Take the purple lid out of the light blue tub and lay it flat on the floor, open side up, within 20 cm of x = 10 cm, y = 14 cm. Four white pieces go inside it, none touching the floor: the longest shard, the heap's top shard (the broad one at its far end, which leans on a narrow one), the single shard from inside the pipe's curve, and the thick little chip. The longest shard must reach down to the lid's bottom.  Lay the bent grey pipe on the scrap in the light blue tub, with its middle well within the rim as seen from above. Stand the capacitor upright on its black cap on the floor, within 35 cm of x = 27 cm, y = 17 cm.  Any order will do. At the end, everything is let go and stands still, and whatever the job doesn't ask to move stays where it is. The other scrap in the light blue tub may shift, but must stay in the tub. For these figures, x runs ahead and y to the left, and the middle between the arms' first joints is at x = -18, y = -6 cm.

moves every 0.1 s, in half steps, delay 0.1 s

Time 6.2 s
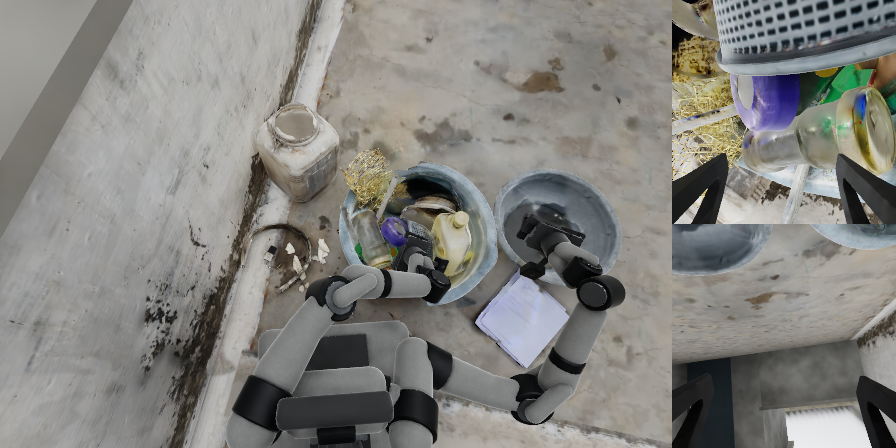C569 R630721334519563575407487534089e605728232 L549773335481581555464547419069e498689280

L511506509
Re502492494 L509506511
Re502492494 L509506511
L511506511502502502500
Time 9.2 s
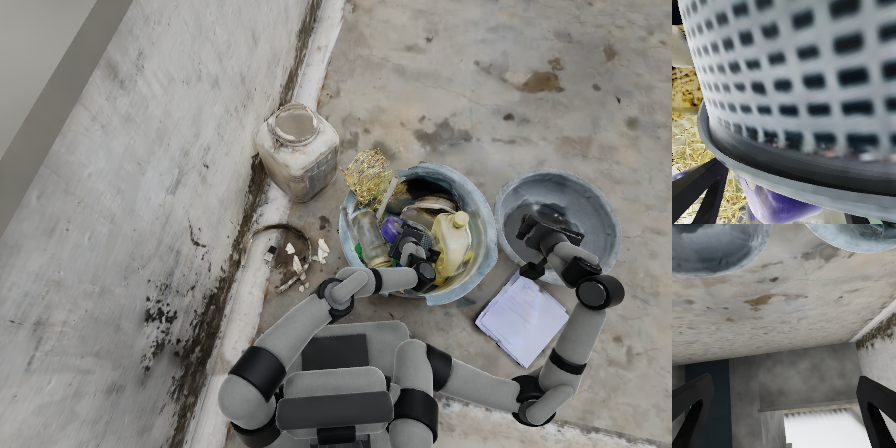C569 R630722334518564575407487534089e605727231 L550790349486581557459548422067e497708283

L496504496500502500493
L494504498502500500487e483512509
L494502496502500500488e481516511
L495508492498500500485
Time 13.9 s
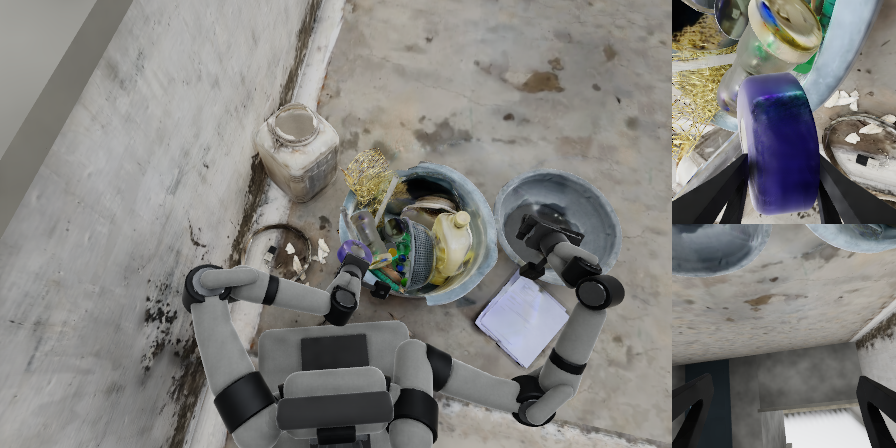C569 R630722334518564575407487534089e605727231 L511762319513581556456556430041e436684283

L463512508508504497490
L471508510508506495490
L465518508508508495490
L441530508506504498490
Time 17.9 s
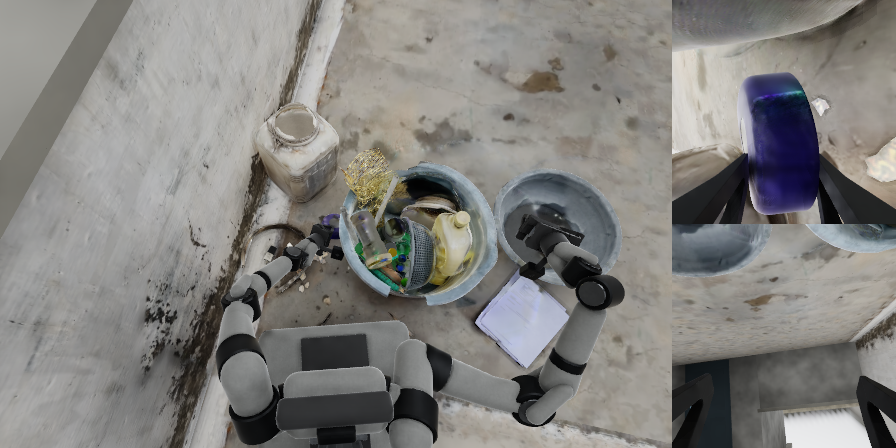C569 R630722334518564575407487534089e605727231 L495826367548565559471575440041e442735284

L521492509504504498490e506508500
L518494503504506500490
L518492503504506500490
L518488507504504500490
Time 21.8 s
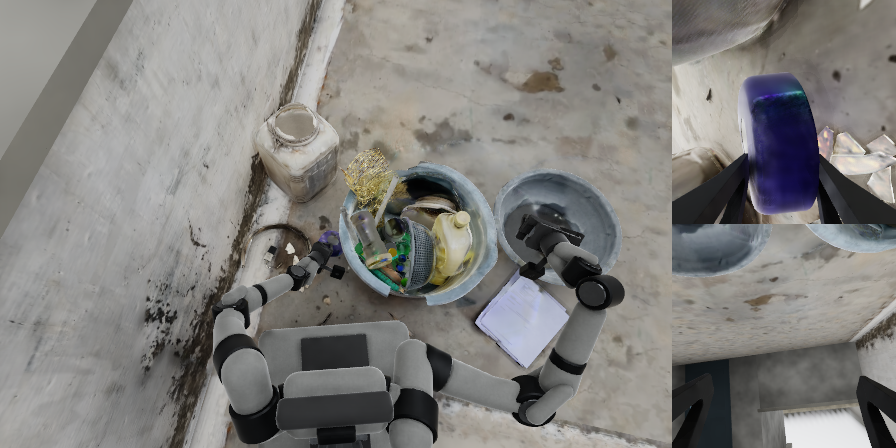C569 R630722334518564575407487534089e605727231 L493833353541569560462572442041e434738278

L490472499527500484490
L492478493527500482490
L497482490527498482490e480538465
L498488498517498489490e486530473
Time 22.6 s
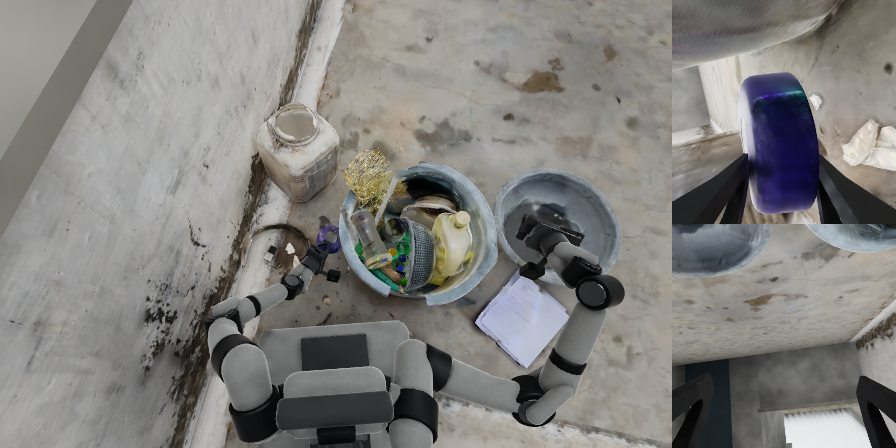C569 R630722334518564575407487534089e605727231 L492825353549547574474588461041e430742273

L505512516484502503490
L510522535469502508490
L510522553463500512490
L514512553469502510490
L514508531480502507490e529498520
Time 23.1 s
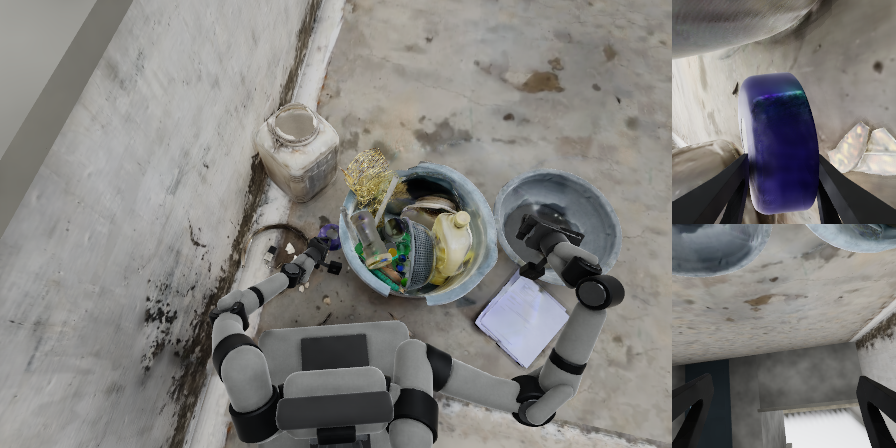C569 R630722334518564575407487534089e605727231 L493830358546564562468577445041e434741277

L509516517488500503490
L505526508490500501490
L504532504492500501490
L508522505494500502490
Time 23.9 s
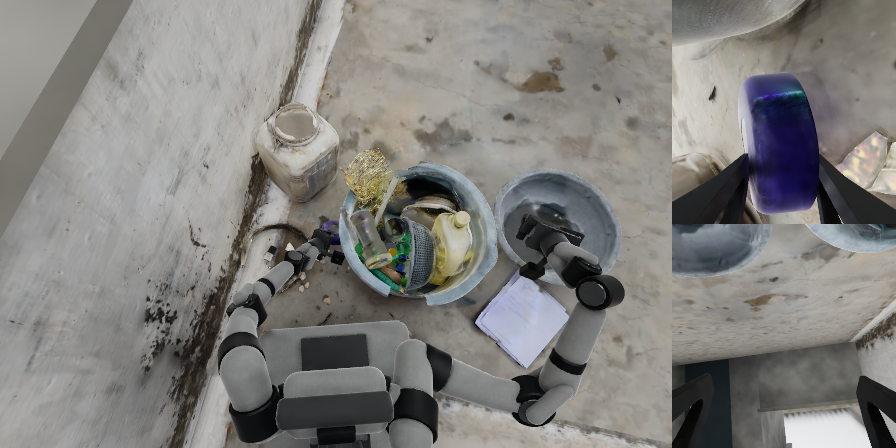C569 R630722334518564575407487534089e605727231 L494836364545571555466570437041e444742281

L504514500
L502514498
L502508496
L500504498
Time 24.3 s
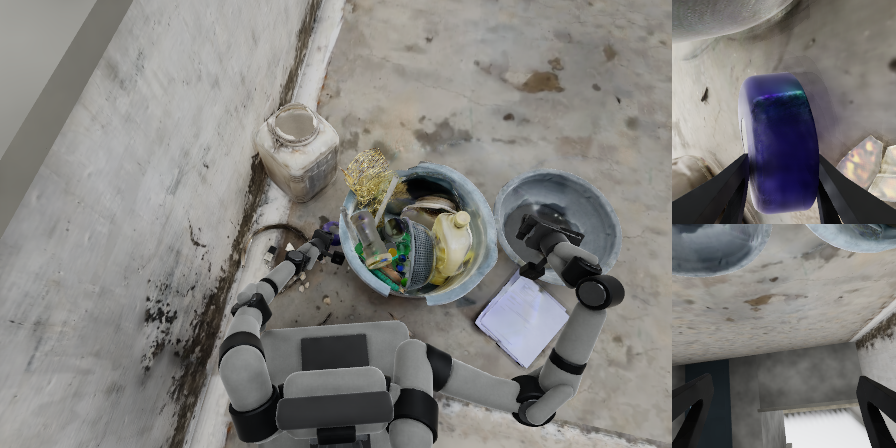C569 R630722334518564575407487534089e605727231 L495838364544572554465569436041e446743282

hold
hold
hold
hold
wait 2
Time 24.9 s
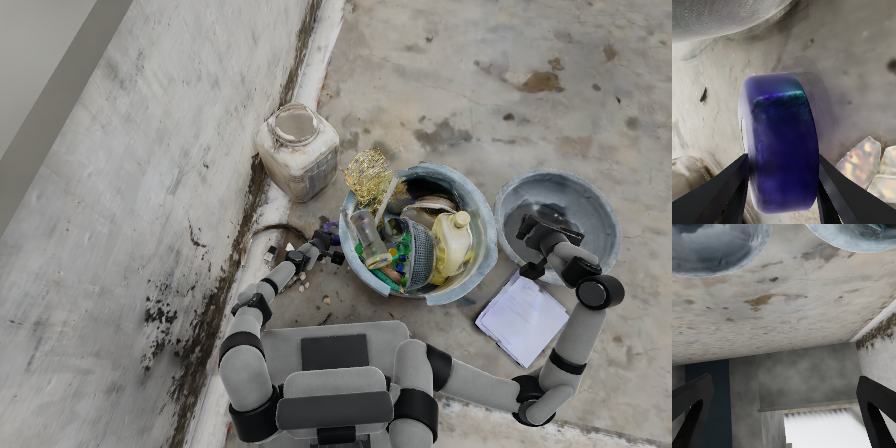C569 R630722334518564575407487534089e605727231 L495838364544572554465569436041e446743281

L501502490
L501502480
L500502474
L496502476
L492502473
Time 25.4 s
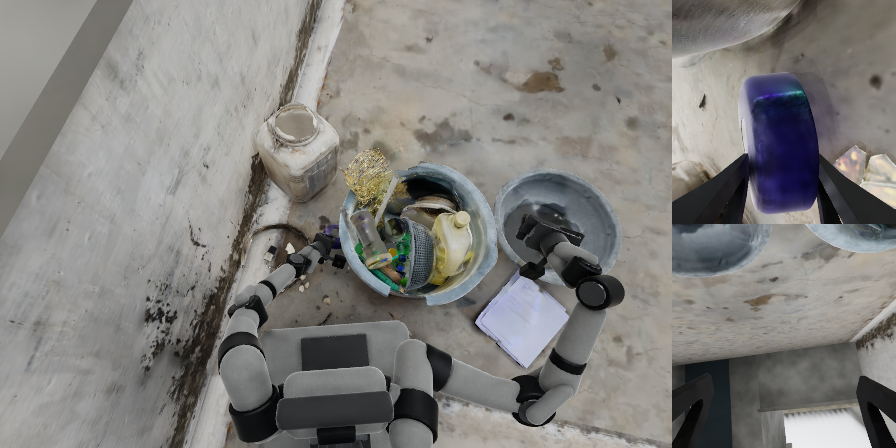C569 R630722334518564575407487534089e605727231 L496838361545572553465569437041e443743280

L490504469
L488504469
L486504469
L488502471
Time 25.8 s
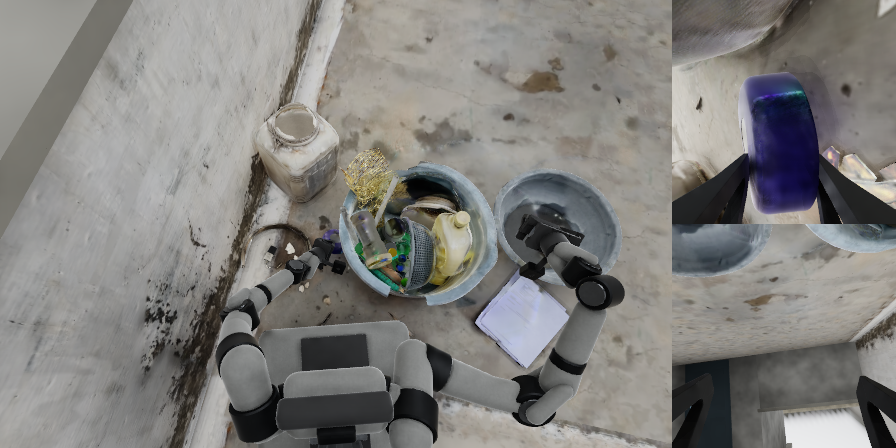C569 R630722334518564575407487534089e605727231 L495838355545572553465569437041e439743278

L488502473
L491496481
L491488487
L494470494504500496490
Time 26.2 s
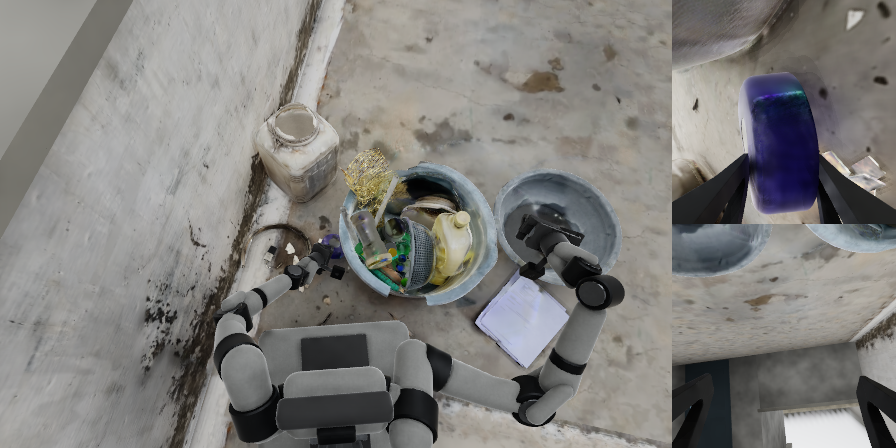C569 R630722334518564575407487534089e605727231 L494838351545572553465569437041e434742276

L496454502511500491490
L496456504519500485490
L494466502525498480490
L496472498526498478490
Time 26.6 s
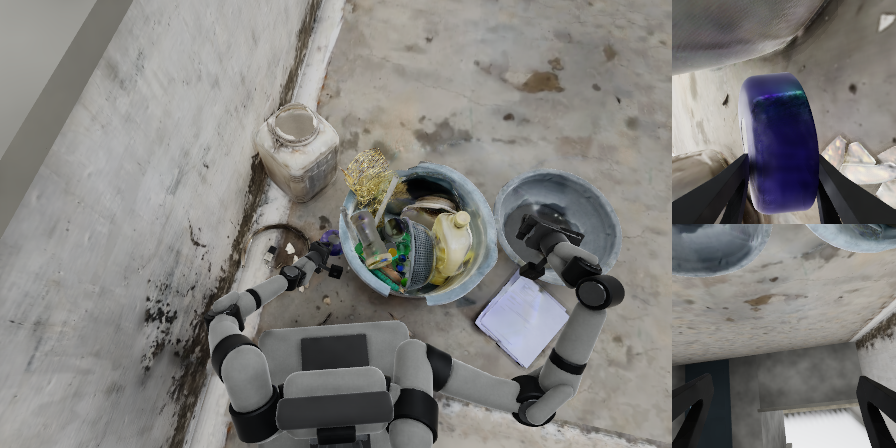C569 R630722334518564575407487534089e605727231 L494829352550562560471578444041e430741275

L503476492524500478490
L500484498515500487490e490524477
L498494500504500496490e491516483
L496504494
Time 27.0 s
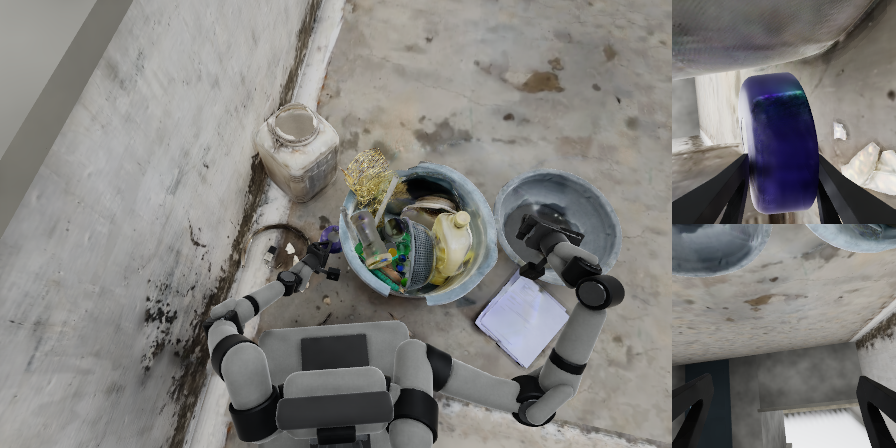C569 R630722334518564575407487534089e605727231 L494825353556547568482588456041e429744272

L503502492
L504500494
L504500494
L502500496
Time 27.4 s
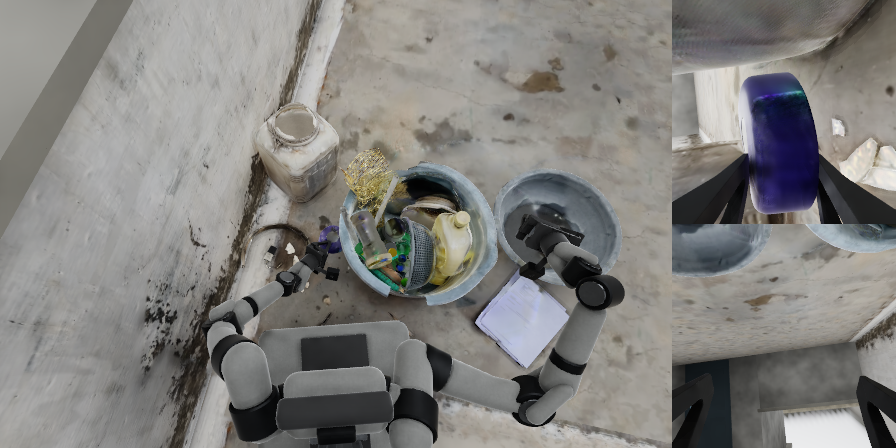C569 R630722334518564575407487534089e605727231 L493825353556547568482587455041e428745271

hold
hold
hold
hold
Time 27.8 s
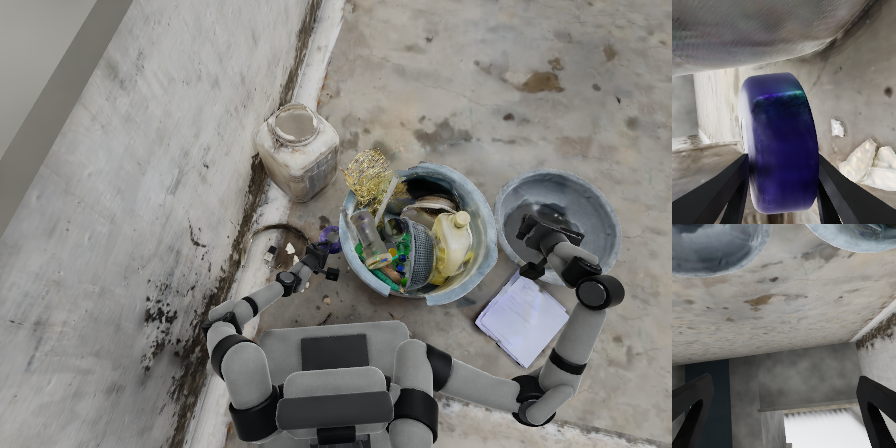C569 R630722334518564575407487534089e605727231 L493825352556547568482587455041e427744270

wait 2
L484472469496498502490
L470442440492498501490
L457444451481494509490
L451462479473488516490e443444478
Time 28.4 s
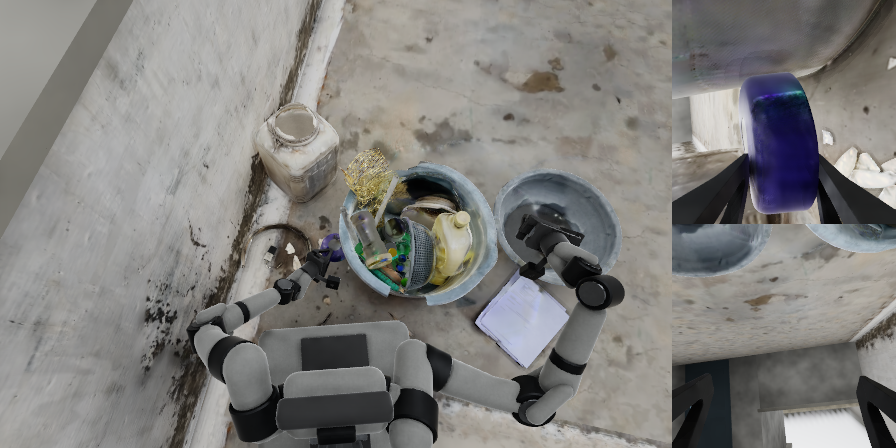C569 R630722334518564575407487534089e605727231 L493819342557551564481584450041e420739268

L470468492469488514490e465456490
L485474489467490512490
L482478495467490514490
L482480493467490514490
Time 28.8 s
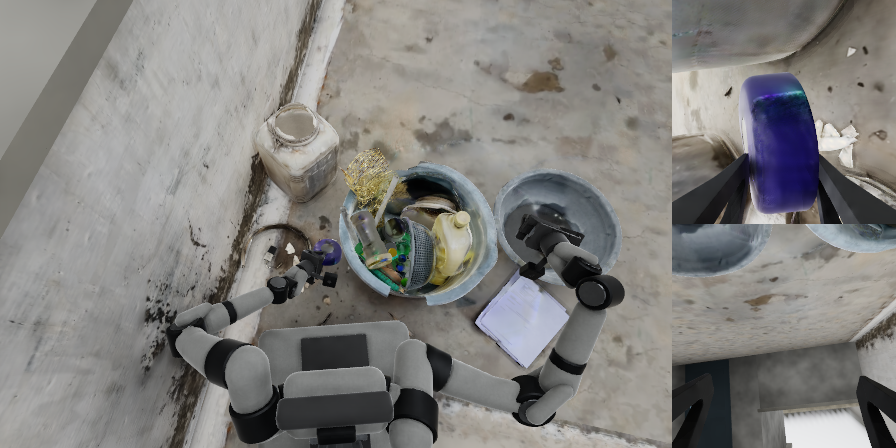C569 R630722334518564575407487534089e605727231 L488814338547570553477568430041e413729266

L487482489467490512490
L489484487467492512490
L487486485467492514490
L489488483467490514490
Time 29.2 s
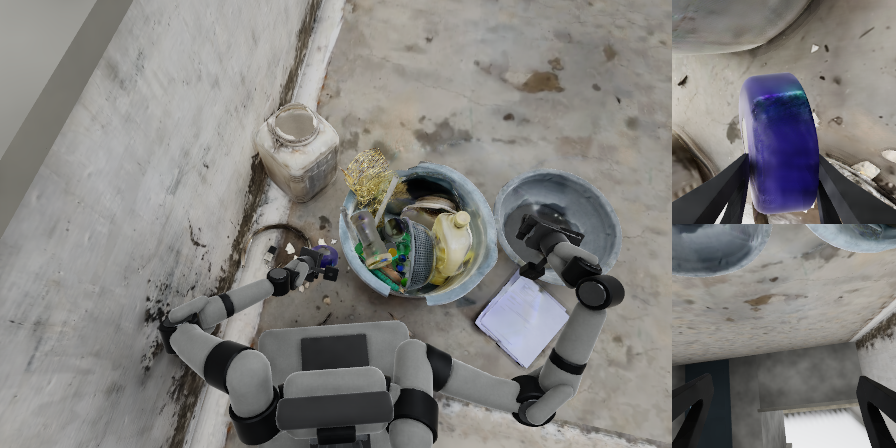C569 R630722334518564575407487534089e605727231 L486811334538586535476546414041e412722268

L495490480467490512490
L500490476467492512490
L500492472467492512490
L500496470469492512490
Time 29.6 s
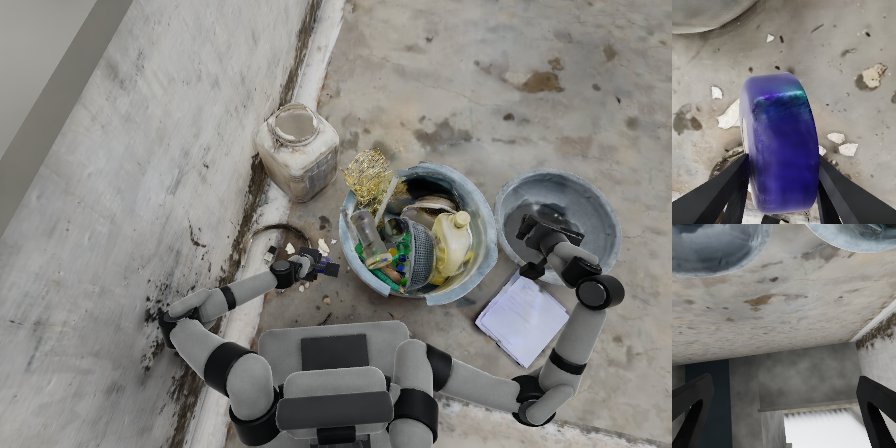C569 R630722334518564575407487534089e605727231 L483811329527595514479520404041e413719271

L499502462467492512490
L497508458465492512490
L493512457465490512490
L491514455467490514490
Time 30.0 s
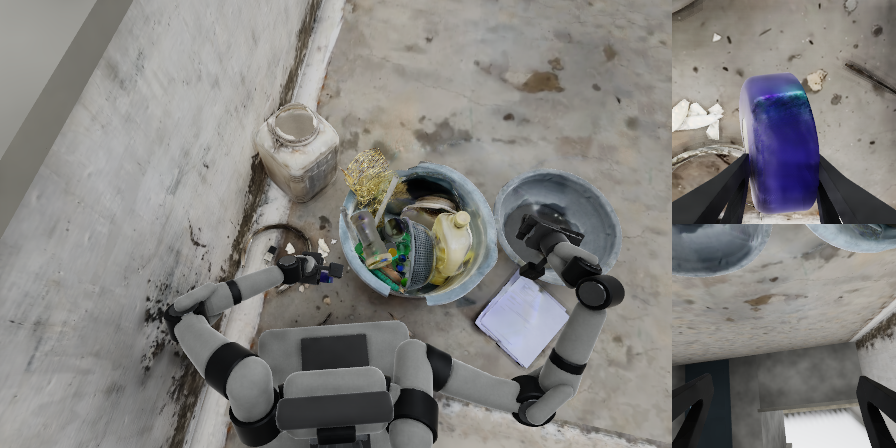C569 R630722334518564575407487534089e605727231 L483811319520598492483495402041e416717274

L493514453467490514490
L497514454465490514490
L495516456465490514490
L495516454465492514490
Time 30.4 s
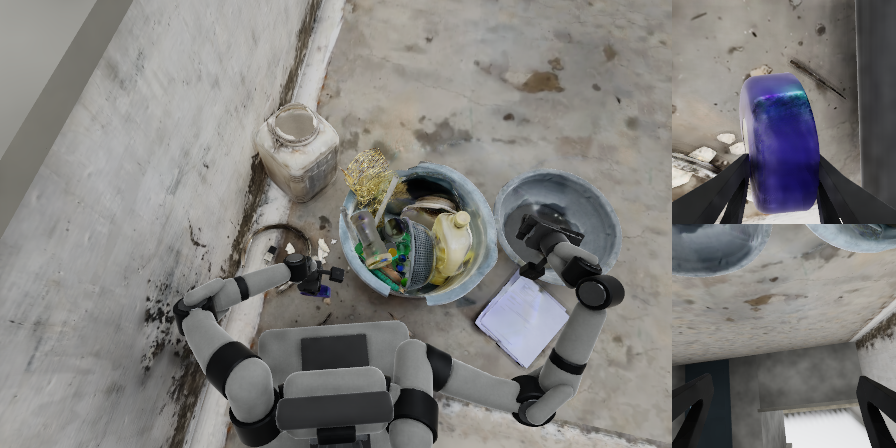C569 R630722334518564575407487534089e605727231 L482814309512594468491469405041e421719277

L501520456465492514490
L506522464467490512490
L509516479480492507490
L511520489486496505490
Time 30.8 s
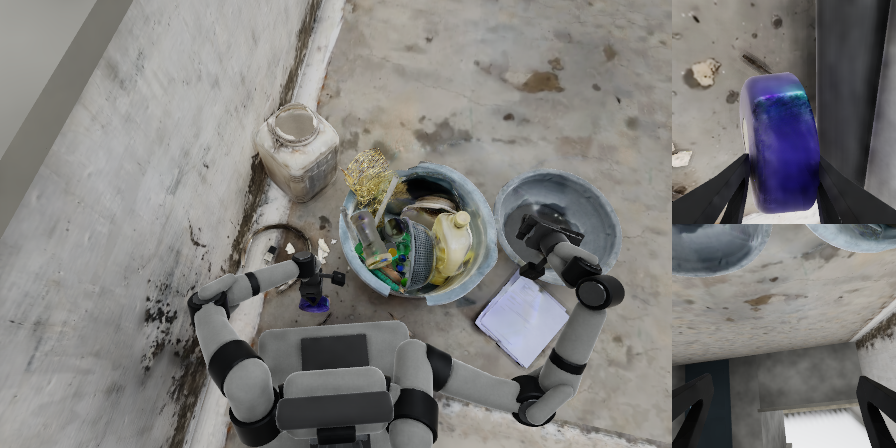C569 R630722334518564575407487534089e605727231 L482818301506586449498449414041e427722281

L510522497488496505490
L512522499490496505490
L514516497492498503490
L510514503494498504490
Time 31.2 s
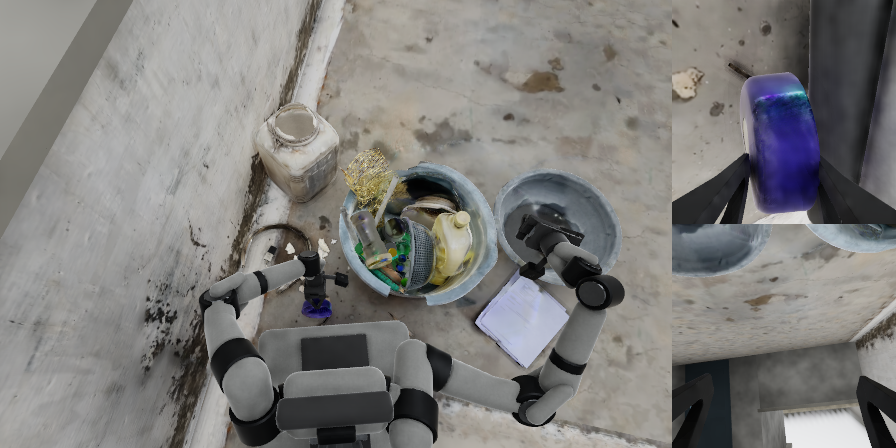C569 R630722334518564575407487534089e605727231 L484821299506581441502441419041e432725283

L508514503494496504490
L506514502494496504490
L508512503
L508510505496498502490
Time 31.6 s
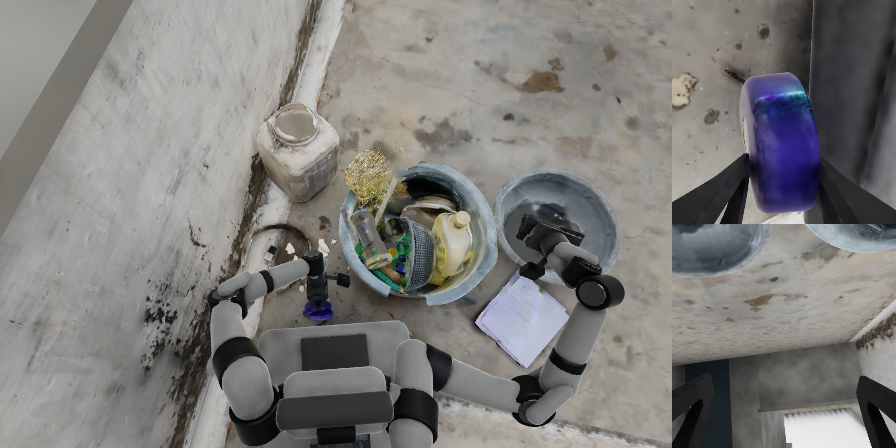C569 R630722334518564575407487534089e605727231 L485824298505578437504437422041e435728284

L506506504
L504504506
L502500506
L502500506
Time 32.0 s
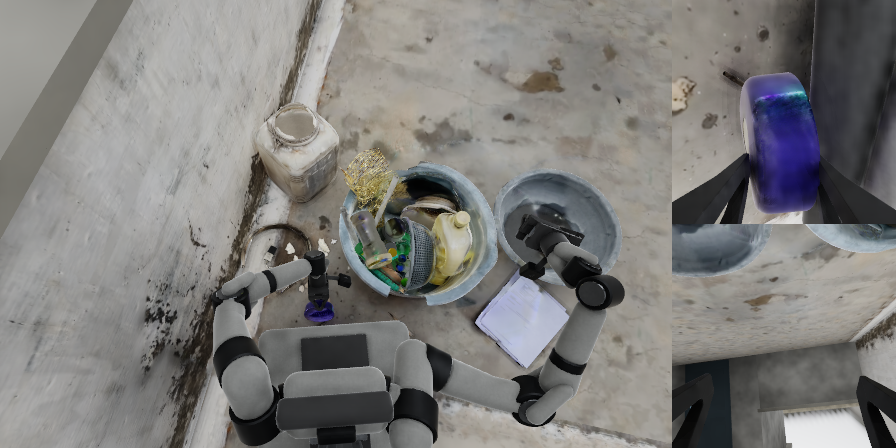C569 R630722334518564575407487534089e605727231 L486825298504576436505435424041e437729284

L502500506
L501500508
L502500506
hold
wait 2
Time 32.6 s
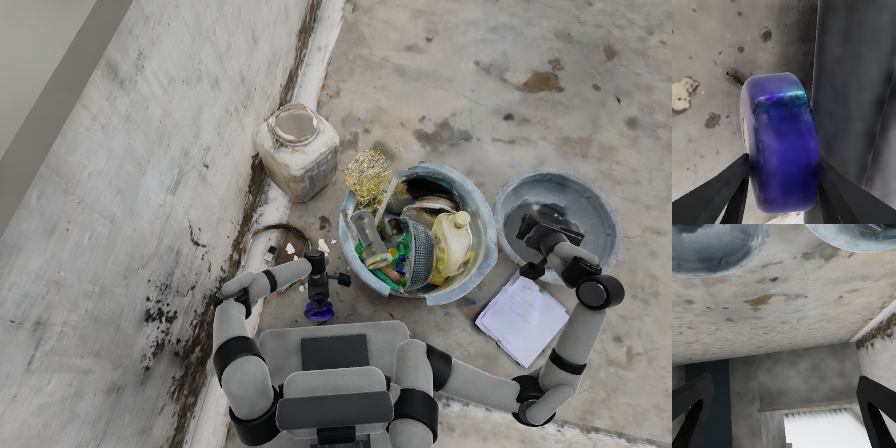C569 R630722334518564575407487534089e605727231 L486825299505577436505436424041e437729284

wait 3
L502510506
L505520510
L510524507
L514522505
L510518503
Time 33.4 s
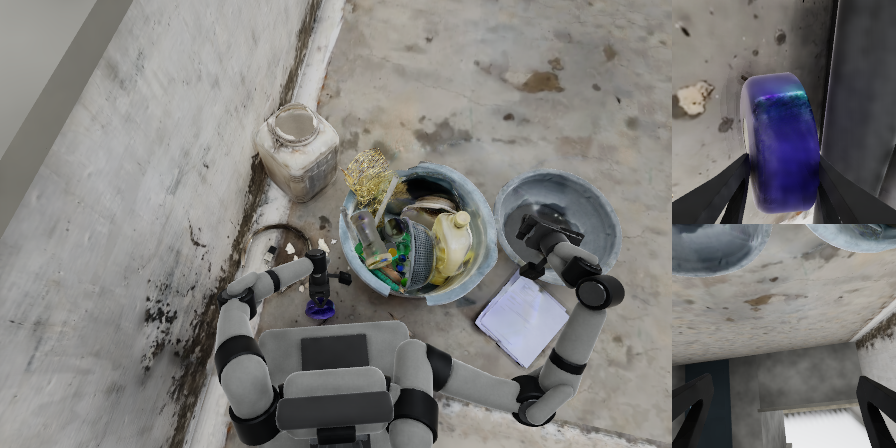C569 R630722334518564575407487534089e605727231 L487829301505577436506436423041e440731284

L504514500
L500506498500502500522
L500502500500500500522e506494504
L500500498500500500516
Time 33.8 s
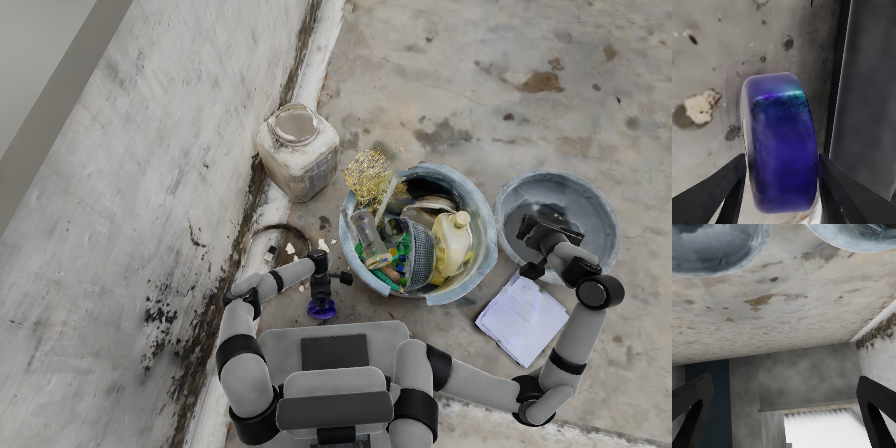C569 R630722334518564575407487534089e605727231 L487831301505577436506436423052e442733285

hold
hold
hold
hold
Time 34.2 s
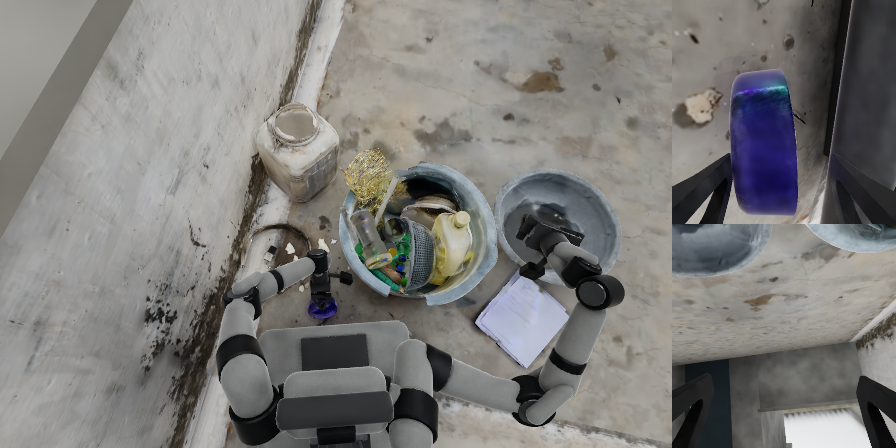C569 R630722334518564575407487534089e605727231 L487831301504577436506436423061e443732285

L497516512
L496530524
L501524516
L506518506
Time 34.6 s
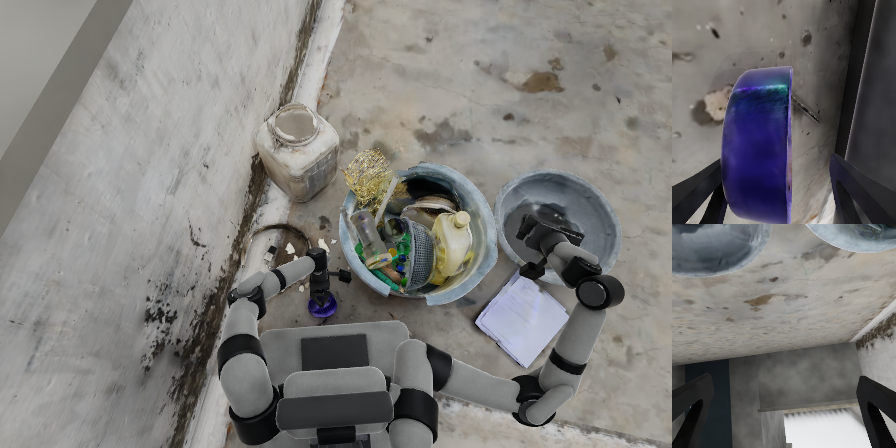C569 R630722334518564575407487534089e605727231 L486835304504577437506437423061e446733285

L505520508
L501522508
L504516504
L506512500
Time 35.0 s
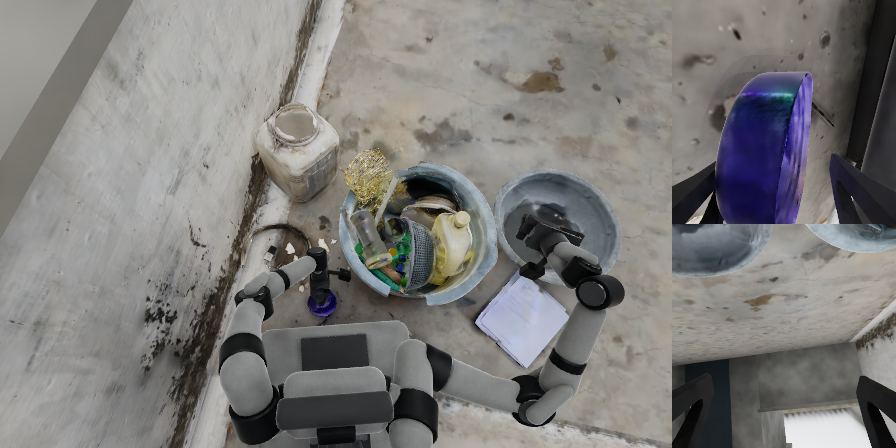C569 R630722334518564575407487534089e605727231 L486839306504577437506437423061e450736285

L504510500
L502512500e522500503
L502512500e524500504
L504512500
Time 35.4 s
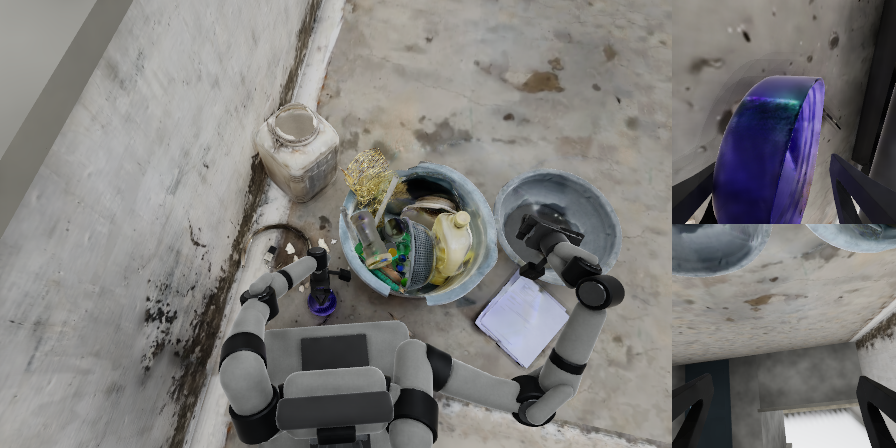C569 R630722334518564575407487534089e605727231 L486841306504577436506436423061e453737286

L506506502
L504504500
hold
hold
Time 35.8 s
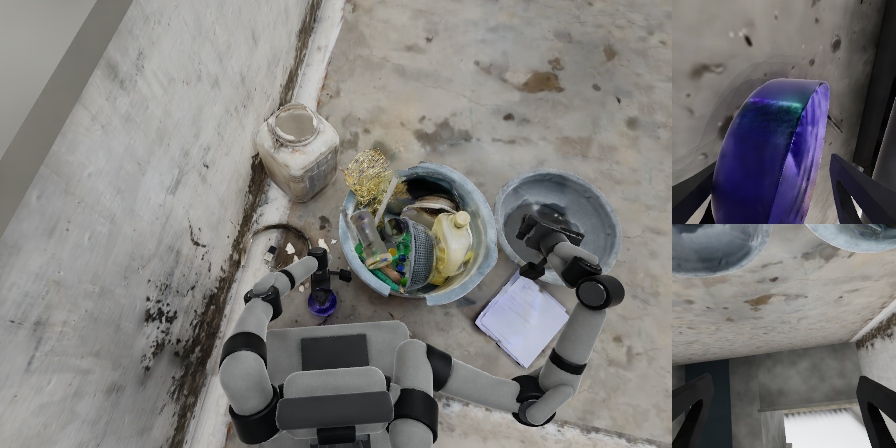C569 R630722334518564575407487534089e605727231 L487842306504576436505436424061e455737286

hold
hold
hold
hold
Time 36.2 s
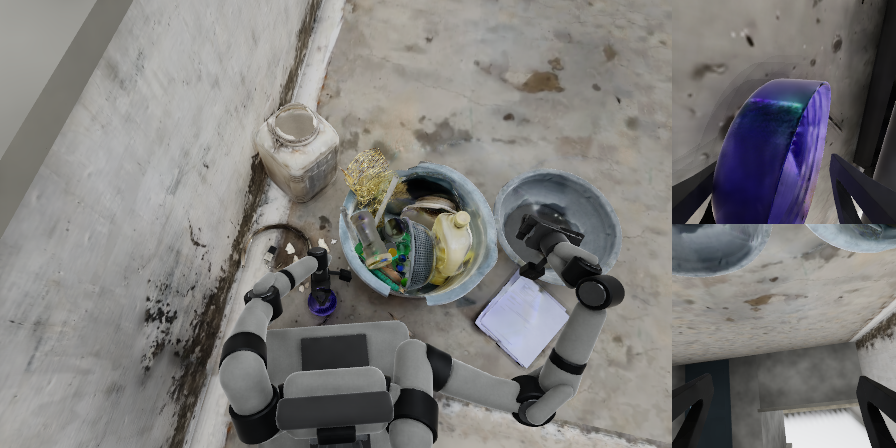C569 R630722334518564575407487534089e605727231 L487842306504577436505436424061e455737286

L499490516
L498482532
L490444527502498502500
L483408519504496502500
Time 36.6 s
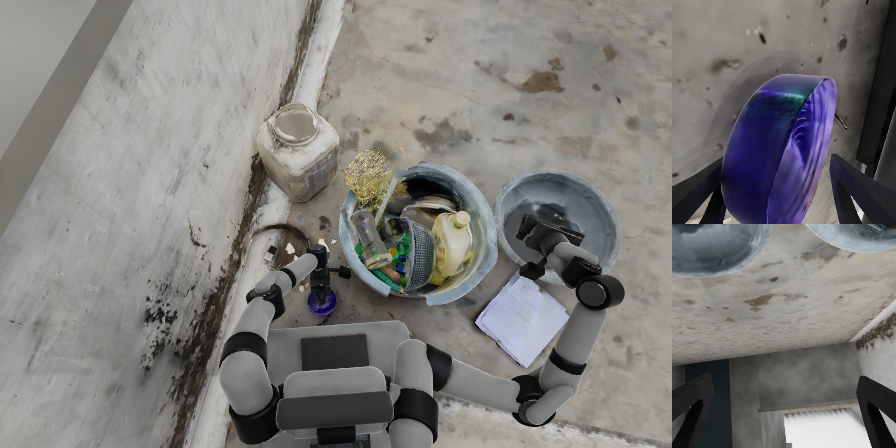C569 R630722334518564575407487534089e605727231 L486840310505577436506436423061e455735287

L472424522511486511500
L456460529521474519500
L465488520521472519494
L477494516519474517494
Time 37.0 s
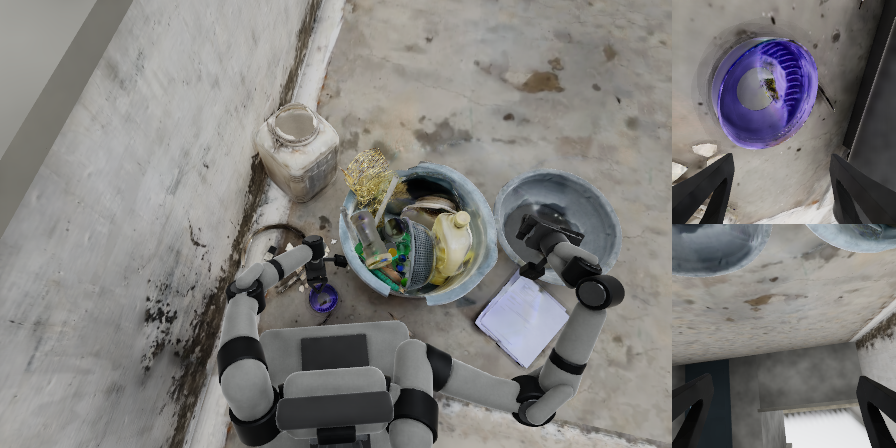C569 R630722334518564575407487534089e605727231 L482828315506584446520446418060e445727288

L481498521519472517493
L487498521521472515500
L483502517519472517495
L483502513519472517500
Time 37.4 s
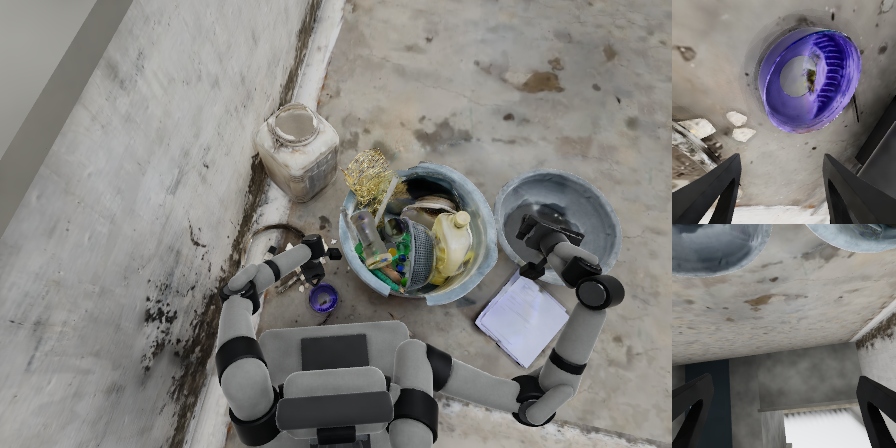C569 R630722334518564575407487534089e605727231 L478827321503592461541463417051e442728287

L485502517519472515500
L485504515519472515500
L483506513519472515495
L485508509517474515495e497540484
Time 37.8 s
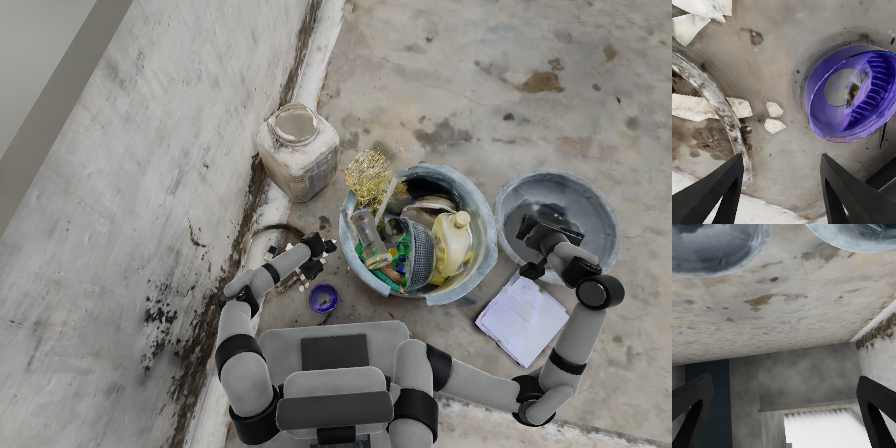C569 R630722334518564575407487534089e605727231 L475827327498597477561483423048e440734284

L487512509517474515494e505544482
L487510513517472517500
L493518512517474515500
L508522507515478511500
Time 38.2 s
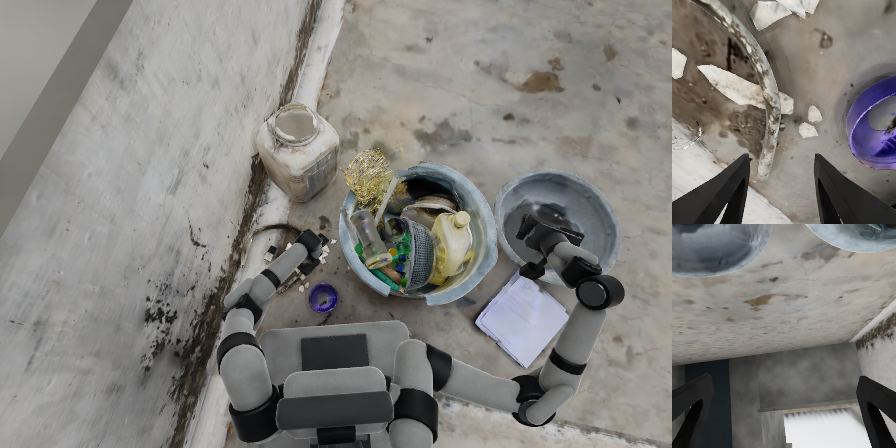C569 R630722334518564575407487534089e605727231 L470829332489599491577503436041e441744280

L510516501510486507500
L508512501506490506500
L506508506506492504500
L506508506506494504500
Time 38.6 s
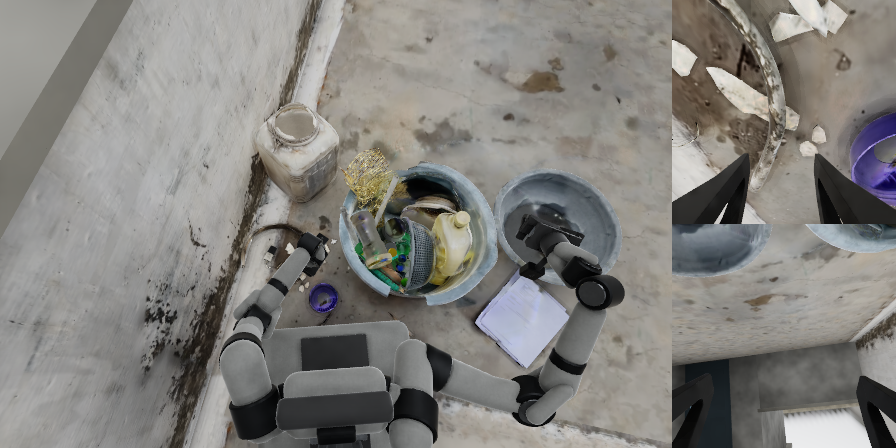C569 R630722334518564575407487534089e605727231 L471832334484599498583512445041e446753276

L500514502506494504500
L500516502504492504500
L502512506506492504500
L503508508506494504500e525520488
